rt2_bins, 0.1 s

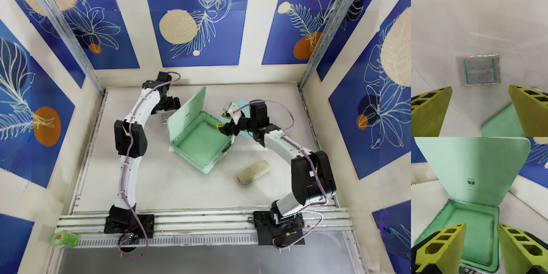R 380 -87 190, 45 80 -39, 88 -47 5, 48. L 534 176 80, 30 1 -96, 17 -98 4, 92. Camera -154 -23 971, 50 1 -86, -3 -100 -2

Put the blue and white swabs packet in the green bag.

0 126 108 120 117 132 117 47 127 128 127 128 129 128 1
